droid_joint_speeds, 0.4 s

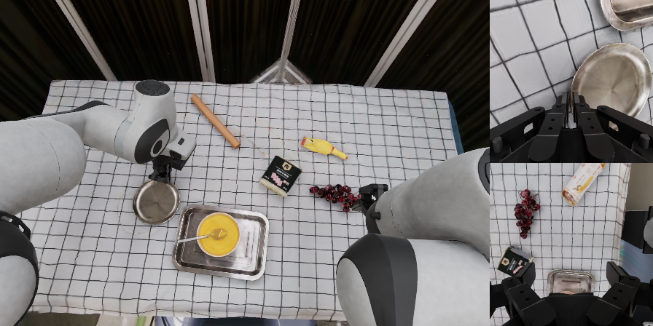R joints 0 -41 -1 -153 1 113 45, 331 -247 307, 1 2 -100, -100 0 -1, 85. L joints 13 32 -20 -116 18 127 45, 513 204 28, -30 10 -95, -90 30 31, 5. Camera 250 -26 858, 36 0 -93, 4 -100 2

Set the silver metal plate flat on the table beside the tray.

[-0.01, 0.08, -0.05, -0.01, 0.01, 0.08, -0.03, 0.00, 0.02, -0.06, -0.01, -0.02, -0.03, -0.04, 0.03, 1.00]
